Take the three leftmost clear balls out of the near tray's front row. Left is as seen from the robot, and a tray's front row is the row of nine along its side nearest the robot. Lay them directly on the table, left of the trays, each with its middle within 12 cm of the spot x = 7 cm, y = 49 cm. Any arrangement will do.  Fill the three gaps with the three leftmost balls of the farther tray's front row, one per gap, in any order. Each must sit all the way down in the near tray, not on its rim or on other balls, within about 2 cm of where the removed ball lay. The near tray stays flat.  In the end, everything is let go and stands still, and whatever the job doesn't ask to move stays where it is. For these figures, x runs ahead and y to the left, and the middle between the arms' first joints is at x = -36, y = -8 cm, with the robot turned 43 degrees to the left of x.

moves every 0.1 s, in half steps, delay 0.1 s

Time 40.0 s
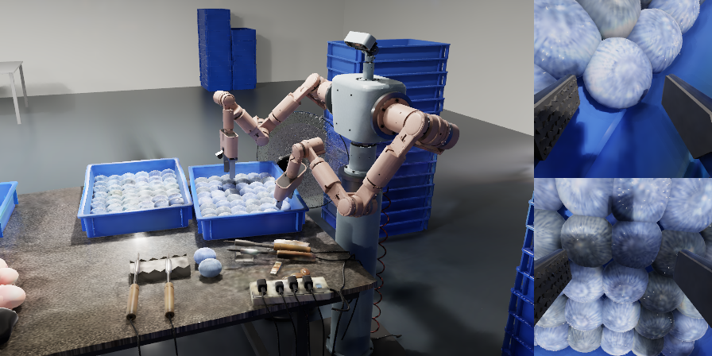C520 R459687774499600499466501594082e494653809 L518700723487583555563464569065e570664632

L500516513
L499508508
L499506504
L499508504
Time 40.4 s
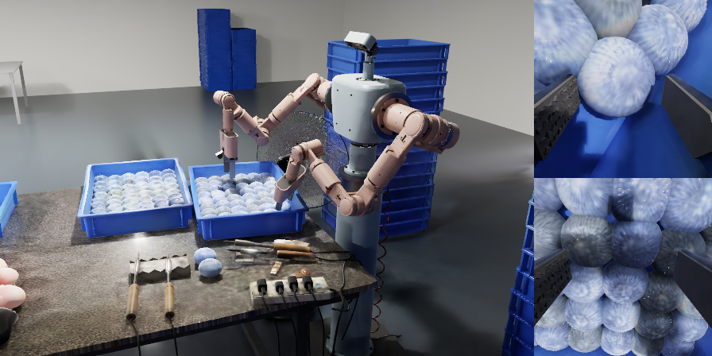C520 R459687774499600499466501594082e494653809 L518702725487583555563464569065e572665634

L500510506
L500510506
L500508506
L498508506
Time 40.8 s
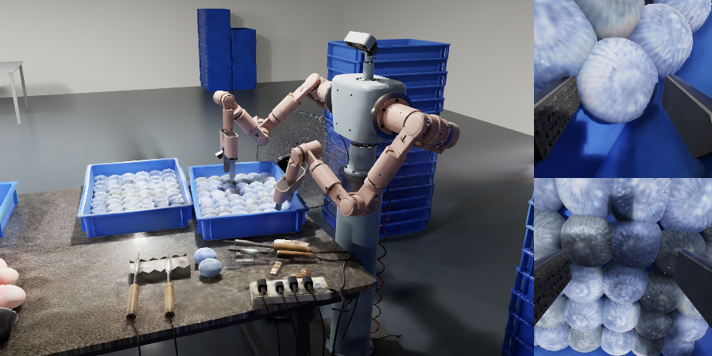C520 R459687774499600499466501594082e494653809 L517704726487583555562464569065e572665635

L498510506
L500510506e510506512
L500506504e510506512
L500504504
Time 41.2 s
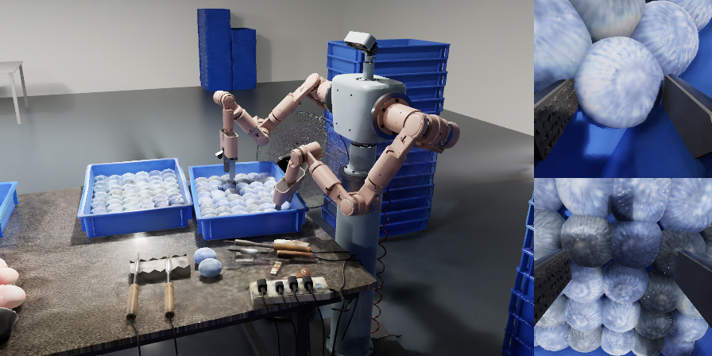C520 R459687774499600499466501594082e494653809 L517705727487582555563464569065e573666636

L500506504
L500506504
L499506504
L499504504
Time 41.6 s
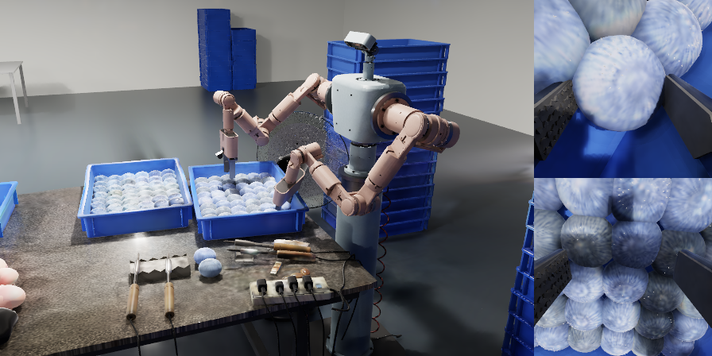C520 R459687774499600499466501594082e494653809 L517707728487583555563464569065e574666637

L499504502
L499504502
L499504502
L499504502
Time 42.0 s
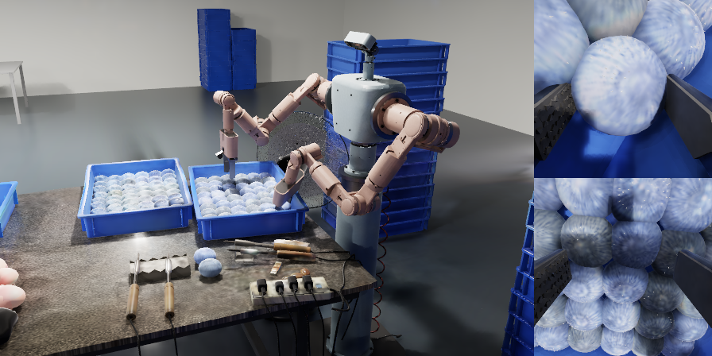C520 R459687774499600499466501594082e494653809 L517707728487583555563464569065e574666637

L499506502
L499506502
L499504502
L499502502
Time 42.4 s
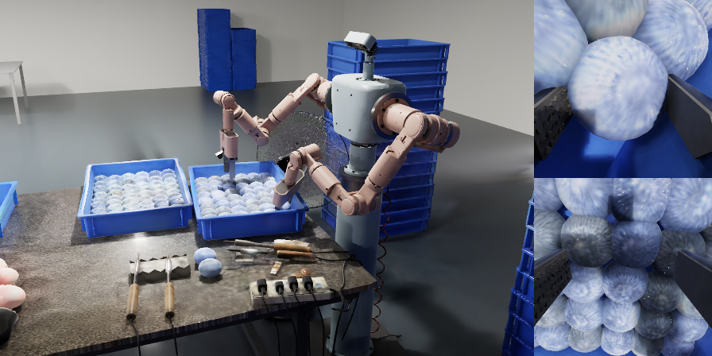C520 R459687774499600499466501594082e494653809 L517708729487582555562464569065e574666638

L499504502
L501504503
L501506503
L499504502
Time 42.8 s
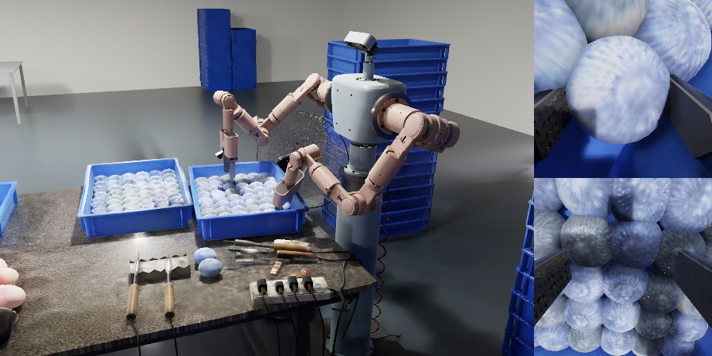C520 R459687774499600499466501594082e494653809 L517709729487582555562464569065e574666638

L499502502501500498495
L499500502502500501495
L500500500500500500492
L500500500500500500492
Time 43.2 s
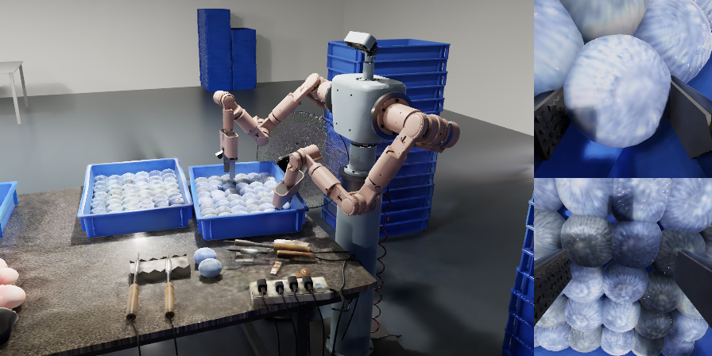C520 R459687774499600499466501594082e494653809 L517709730487582555563463569060e574666638

L500500500500500500492
L500500500500500500495
L501500498500500500495
L500500500500500500506
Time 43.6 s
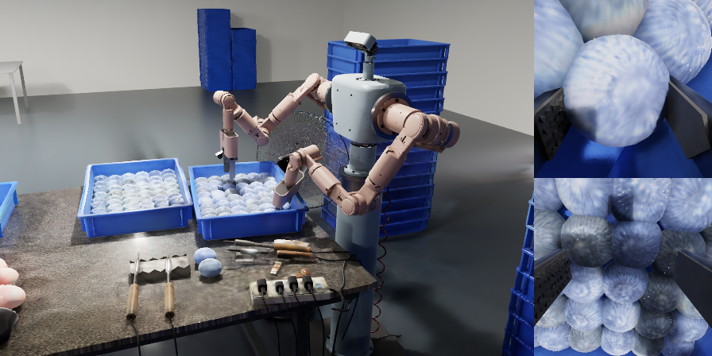C520 R459687774499600499466501594082e494653809 L517709730487582555563463569059e574666638

hold
hold
hold
L496466499
L492430497
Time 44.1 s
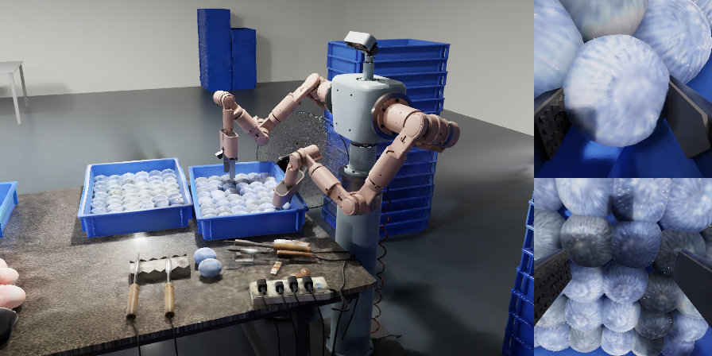C520 R459687774499600499466501594082e494653809 L517709729487582555562463569059e573665638

L490402498
L490390498
L475402480
L461416462
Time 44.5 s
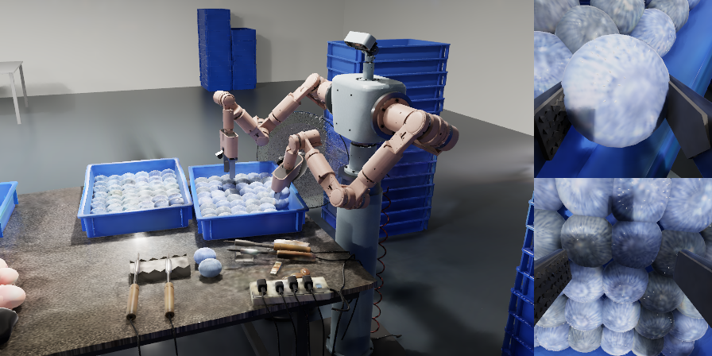C520 R459687774499600499466501594082e494653809 L515690729488582556562462569059e563656634

L455420455
L457422454
L474454473
L490484492
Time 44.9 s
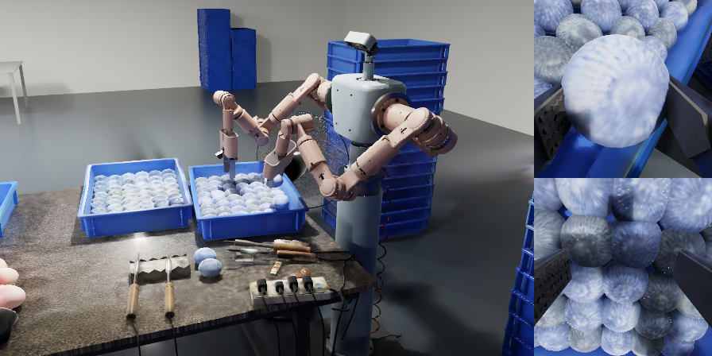C520 R459687774499600499466501594082e494653809 L507675721487582556562463569059e555647630

hold
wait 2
L489504494498496499500e497496497
L456514469494488498500e490486488
L411524435488478498500e480472478
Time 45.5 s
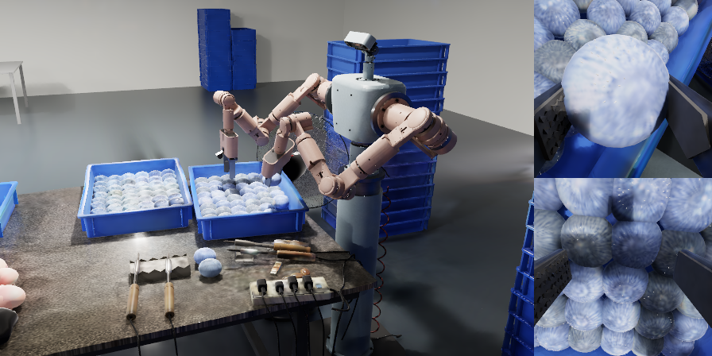C520 R459687774499600499466501594082e494653809 L505675719487583554561463570059e553644629

L373528400484466498500e473456469
L351524366484458498500e468444458
L343516337484452498500e468434454
L345504319483448500500e469426457
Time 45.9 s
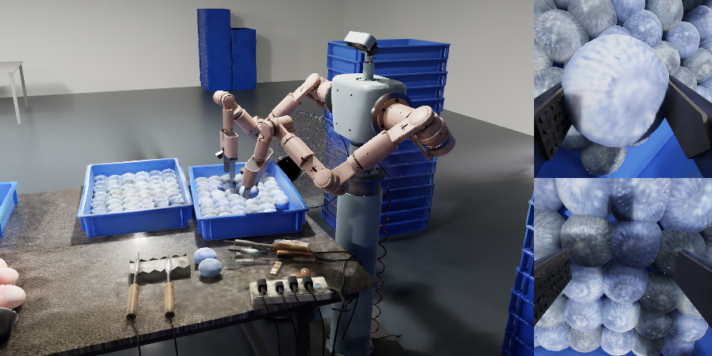C520 R459687774499600499466501594082e494653809 L480681697477588541541471587059e548636623

L361490312485450501500e472424460
L382478318489454502500e477426464
L409474336491460501500e484436468
L438476373493468502500e489448477
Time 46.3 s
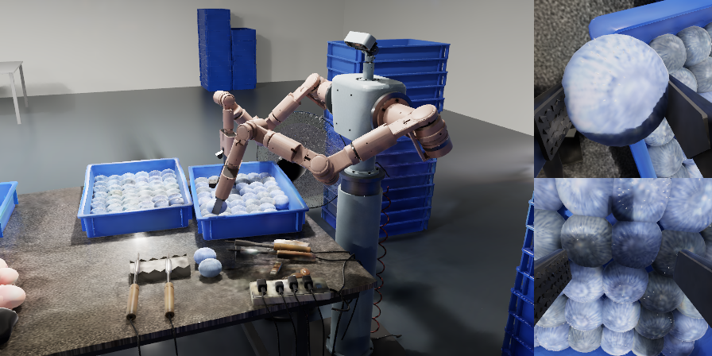C520 R459687774499600499466501594082e494653809 L453680661467592522508480598059e543622615

L465482423496480500500e495468485
L484490468499494502500e498486495
L496496494
hold
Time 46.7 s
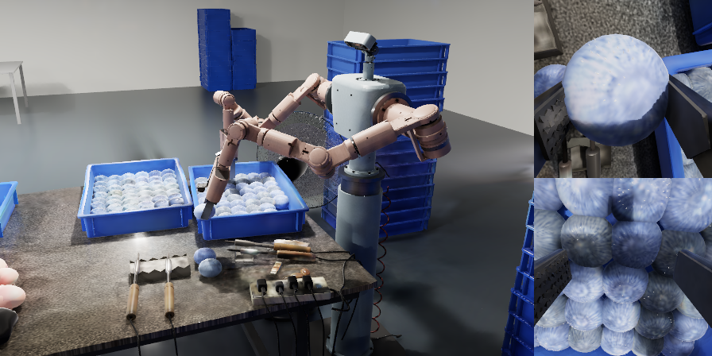C520 R459687774499600499466501594082e494653809 L447677647464592516497482598059e542616612

hold
hold
L496540500e502512507
L491630501e509548521
L500700500e518574532
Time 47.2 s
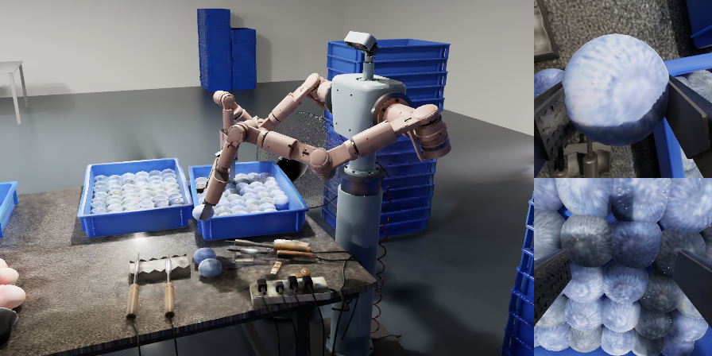C520 R459687774499600499466501594082e494653809 L445683647462591516497481598059e542619613

L515676501e517564528
L515586501e510530514
L504522501
hold
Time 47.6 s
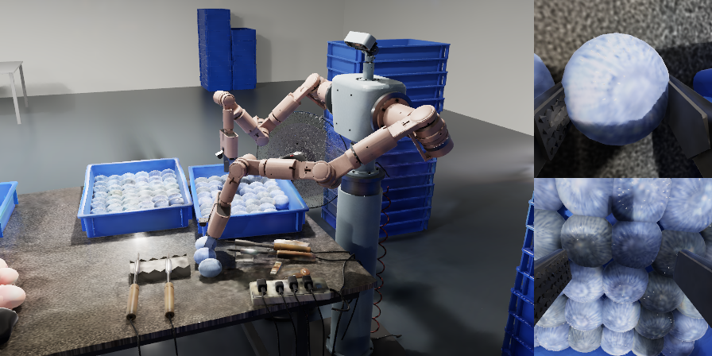C520 R459687774499600499466501594082e494653809 L446709646463592516497482598059e545629616

hold
hold
L499504502
L499508502498500499500
L501506503498500499514
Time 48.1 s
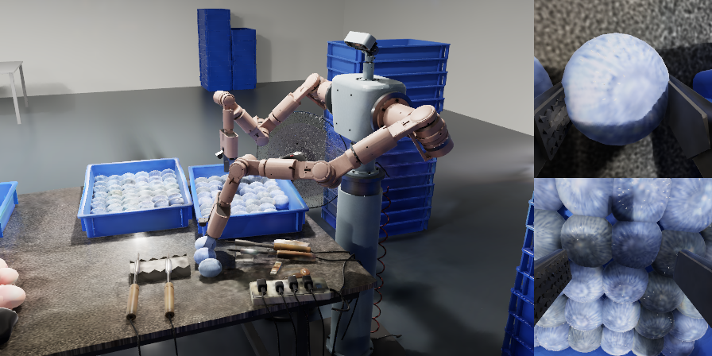C520 R459687774499600499466501594082e494653809 L446710646463592516497482598059e545628617

L499502502500500500514
L500502500501500498507
hold
hold
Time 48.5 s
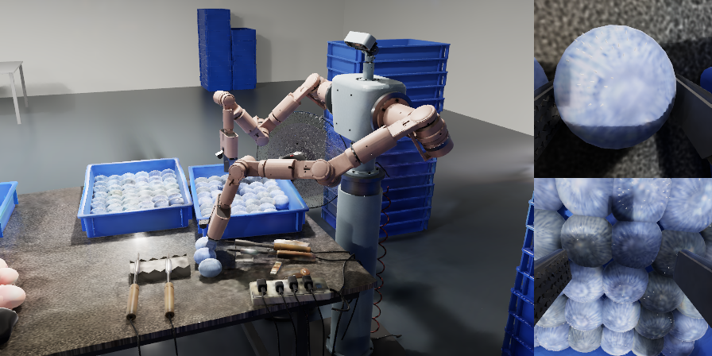C520 R459687774499600499466501594082e494653809 L447711646464592515497483598072e545628618

hold
L510456497
L517414494
L519396488e503488439
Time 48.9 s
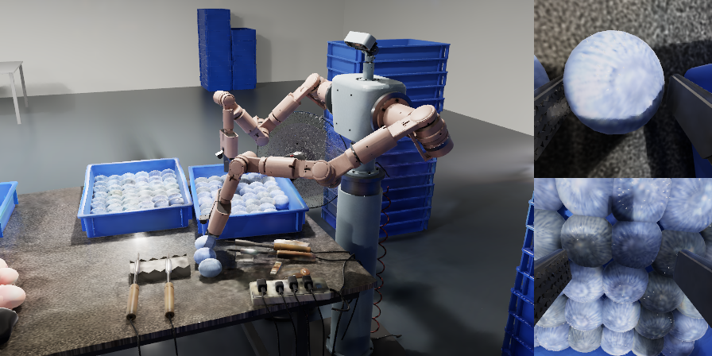C520 R459687774499600499466501594082e494653809 L448705647464592516497481598072e545628616

L520396486e499474446
L519392484
L518392485
L509434493
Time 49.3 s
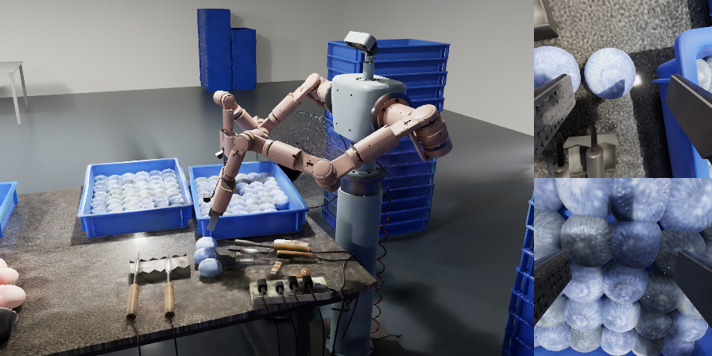C520 R459687774499600499466501594082e494653809 L452683645464592516497482598072e545624607

L501478496
hold
hold
hold
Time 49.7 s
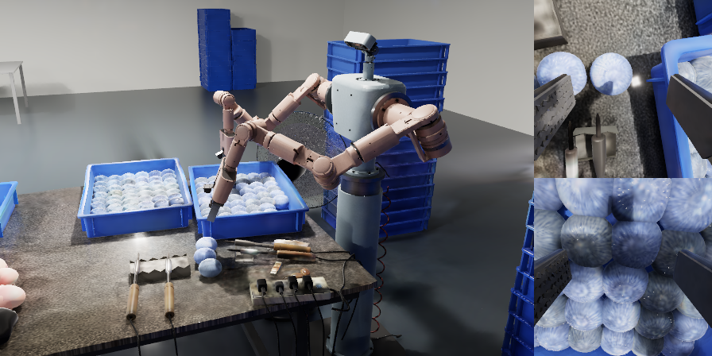C520 R459687774499600499466501594082e494652808 L452677644463592516497482598072e544621605

hold
R480460486500500500495
R462420471500500500495
R470440478499500502492
R488478491499500502492e485478501
R500498500500500500492e497494509
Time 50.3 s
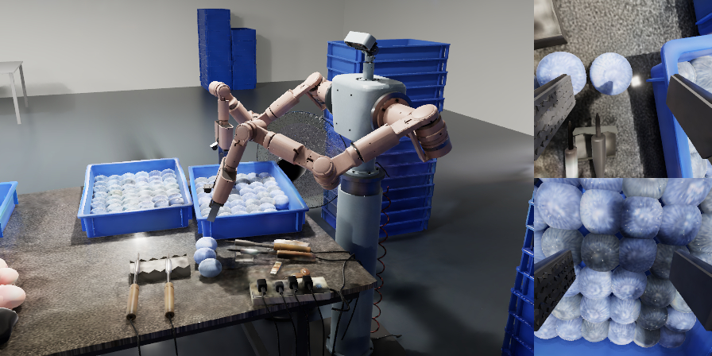C520 R453676770498600499466501594074e488645804 L452677644463592516497482598072e544621605

R499498502500500500492
R500500500500500500492
R500500500500500500492
R500500500500500500492
